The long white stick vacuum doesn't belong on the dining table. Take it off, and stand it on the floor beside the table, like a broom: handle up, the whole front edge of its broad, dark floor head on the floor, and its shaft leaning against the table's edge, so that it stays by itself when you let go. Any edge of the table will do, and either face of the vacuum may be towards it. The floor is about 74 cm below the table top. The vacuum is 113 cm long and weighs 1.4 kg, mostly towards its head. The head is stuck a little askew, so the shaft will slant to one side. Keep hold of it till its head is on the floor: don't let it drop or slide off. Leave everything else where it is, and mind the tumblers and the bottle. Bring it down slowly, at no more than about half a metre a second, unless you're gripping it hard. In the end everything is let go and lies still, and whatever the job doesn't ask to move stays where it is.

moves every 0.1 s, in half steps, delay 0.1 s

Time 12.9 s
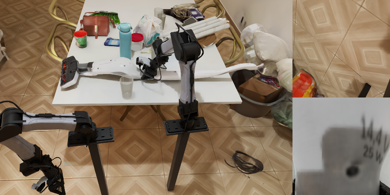C547 R499724508441580511501487599061 L404791362542582461462555574094

R421364514525468567490
R415340506526464574490
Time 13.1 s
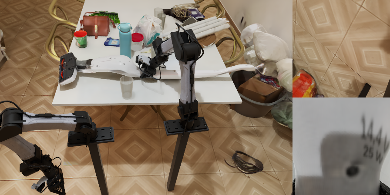C547 R497721510437576512500485599061 L404791362542582461462555574094

R427362496520466565490
R428354479519460566490
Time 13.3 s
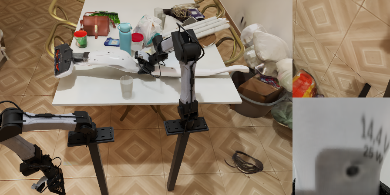C547 R494716512431571514499480598061 L404791362542582461462555574094

R434354468516456566490
R437346457515454565490
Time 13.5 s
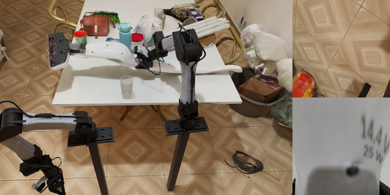C547 R489705514421560514496472596061 L404791362542582461462555574094

R442334450515452565490
R455366452508458554490
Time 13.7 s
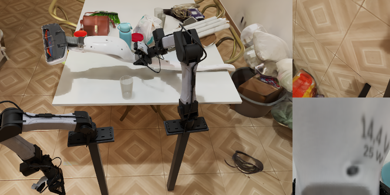C547 R486697514416553513493466594061 L404791362542582461462555574094

R453356451504460547490
R448348445501462540490
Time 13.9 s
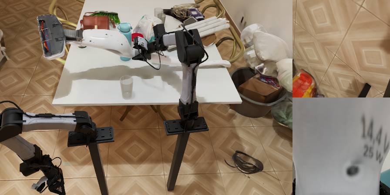C547 R485691514413547514493460591061 L404791362542582461462555574094

R447336437498464534490
R457372434491470526490
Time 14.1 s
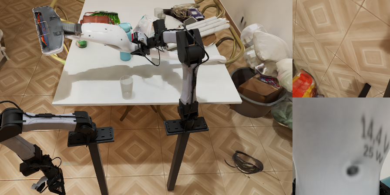C547 R482680515409541512491453588061 L404791362542582461462555574094

R464374430489474521490
R473382425486476515490
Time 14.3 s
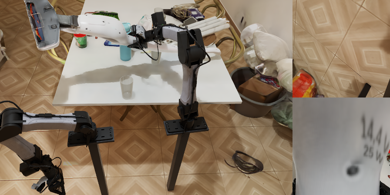C547 R478667513407535510489446583061 L404791362542582461462555574094

R479384428484482509490
R486386418487484506490
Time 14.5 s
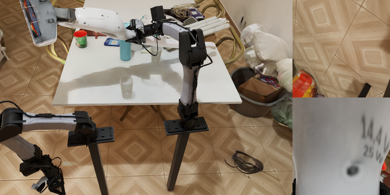C547 R476656509405531506487442580061 L404791362542582461462555575094

R493392408486484505490
R499402394484482503490
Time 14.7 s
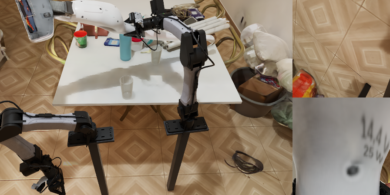C547 R475645505404528506486438577061 L404791362542582461462555575094

R502410385484480503490
R506424377483478502490
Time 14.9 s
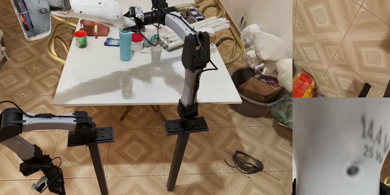C547 R475635499404526504485434573061 L404791362542582461462555575094

R507436373479476500490
R508458383475478499490
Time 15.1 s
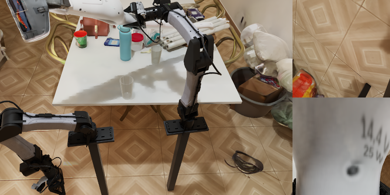C547 R476625490403524501483429569061 L404791362542582461462555575094

R509480399469480495490
R508498413465482491490
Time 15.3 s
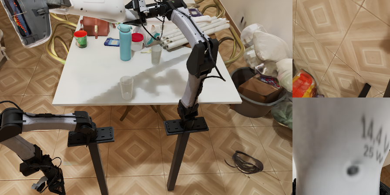C547 R477617479402520495481425563061 L404791362542582461462555575094

R501524453460490488490
R499536463456494483490
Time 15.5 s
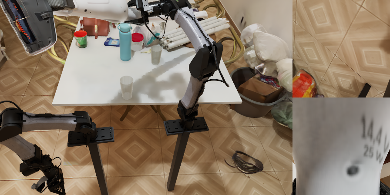C547 R478611470402517489480421558061 L404791362542582461462555575094

R499544463452496479490
R498546456449496476490
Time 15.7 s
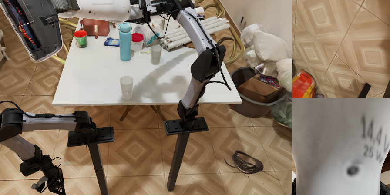C547 R479608466402515486480419555061 L404791362542582461462555575094

R494552476450500475490
R496550469450496475490
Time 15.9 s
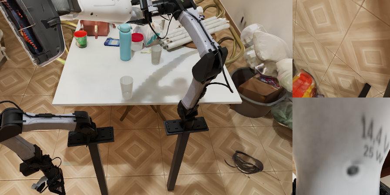C547 R480606461403515483478419555061 L404791362542582461462555575094

R498548462452494476490
R497550452450492475490
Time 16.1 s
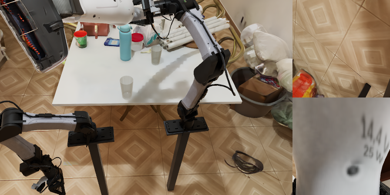C547 R482604455403514481477418552061 L404791362542582461462555575094

R492556470448494472490
R491562465449492470490
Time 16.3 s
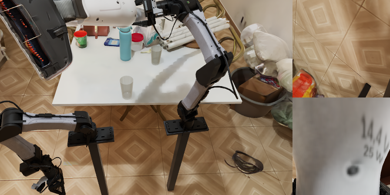C547 R484602448404514477477417550061 L404791362542582461462555575094

R488568465448490466490
R485574462448490463490
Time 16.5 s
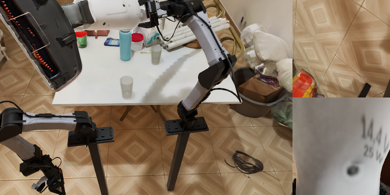C547 R485600441405512472476415547061 L404791362542582461462555575094

R481578488446496460490
R477584486449496457490
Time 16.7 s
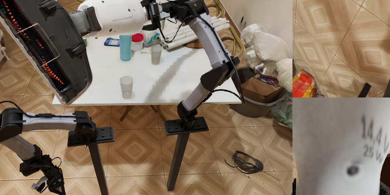C547 R487599434406512467474414544061 L404791362542582461462555575094

R474592483450496453490
R469600477450496450490
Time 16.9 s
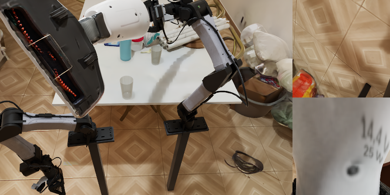C547 R489598428408511463473413541061 L404791362542582461462555575094

R466614474455496444490
R459630478460498440490
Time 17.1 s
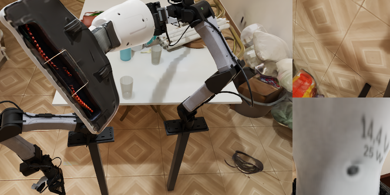C547 R491597421411511456471412537061 L404791362542582461462555575094

R449636503460504437490
R435634539457514434490
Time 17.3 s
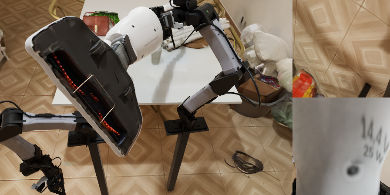C547 R494598412415511449469411532061 L404791362542582461462555575094

R425626567456524432490
R417622582453530429490
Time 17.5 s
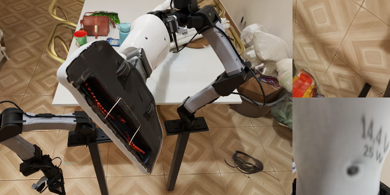C547 R496599408418512445468410528061 L404791362542582461462555575094

R416624583452530428490
R418622579450530429490
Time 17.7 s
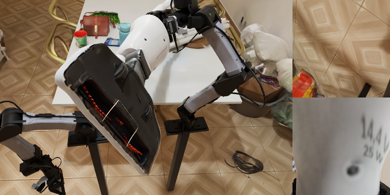C547 R496599408417512446468410528061 L404791362542582461462555575094

R421618576452526431490
R430608568454524436490
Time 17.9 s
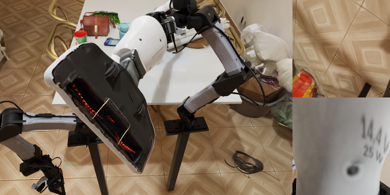C547 R494601410416514447466411531061 L404791362542582461462555575094

R438610536465518440490
R455608497480508448490
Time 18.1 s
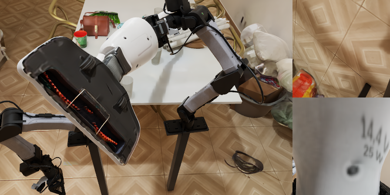C547 R489608414416520449457418538061 L404791362542582461462555575094

R477578477491504463490
R497550452505490482490
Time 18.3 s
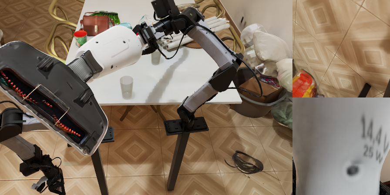C547 R484620417418534454445431547061 L404791362542582461462555575094

R504526435511478498490
R504504429508472509490
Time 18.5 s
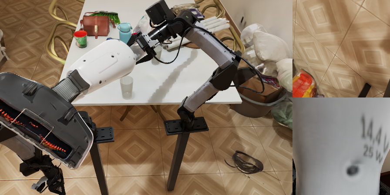C547 R484629416422546458437438547061 L404791362542582461462555575094

R503502425509470513490
R500498431510470518490
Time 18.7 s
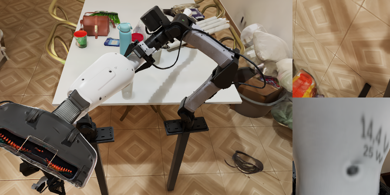C547 R484637412428554456430442543061 L404791362542582461462555575094

R495494435510472520490
R491494436512474522490
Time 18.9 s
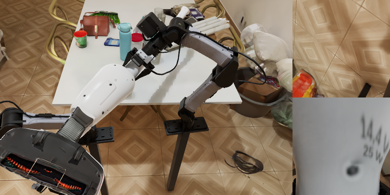C547 R485643408434561455425446538061 L404791362542582461462555575094

R487494437511476525490
R481494437511478528490
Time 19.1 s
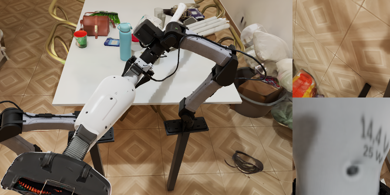C547 R485650405440568457420450533061 L404791362542582461462555575094

R477464448502480536490
R469456450501482540490
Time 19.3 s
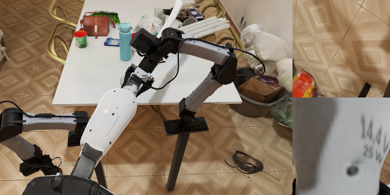C547 R487659402447575459415455527061 L404791362542582461462555575094

R461454444499484544490
R456466432498484542490
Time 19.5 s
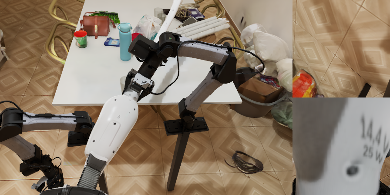C547 R488663401450578463413457524061 L404791362542582461462555575094

R458452438495482545490
R458454441496482544490
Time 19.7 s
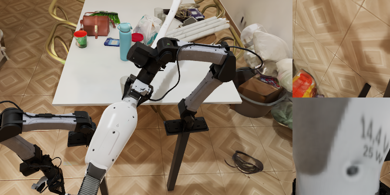C547 R488669399453581466412458521061 L404791362542582461462555575094

R451456439496484547490
R442468432497484545490
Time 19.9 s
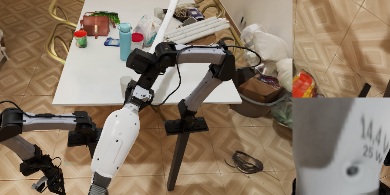C547 R489673397456584467410460519061 L404791362542582461462555575094

R441452440493486546490
R440458441492486545490
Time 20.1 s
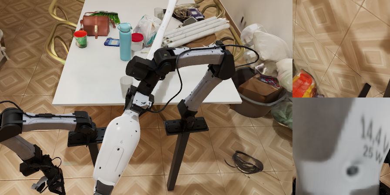C547 R490679395458586471409461514061 L404791362542582461462555575094

R431466438495488545490
R426484429496490544490
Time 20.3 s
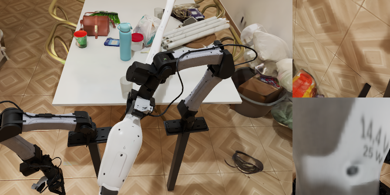C547 R491682393460588474409461511061 L404791362542582461462555575094

R427468436493490544490
R427474442493492541490
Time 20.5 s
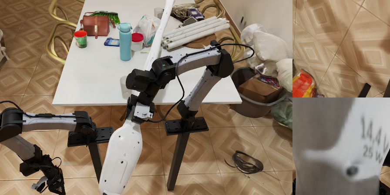C547 R491686392460588476408461509061 L404791362542582461462555575094

R422480443495494542490
R419490436497494545490
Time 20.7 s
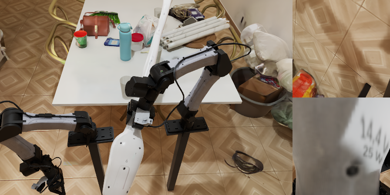C547 R492691390463591480407463506061 L404791362542582461462555575094

R417474440492494545490
R418480444493494544490
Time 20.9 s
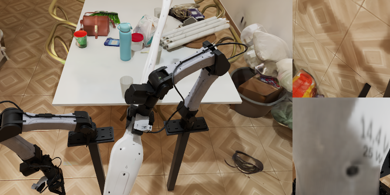C547 R491698388464592485407464503061 L404791362542582461462555575094

R420486446496496544490
R416500441499496544490
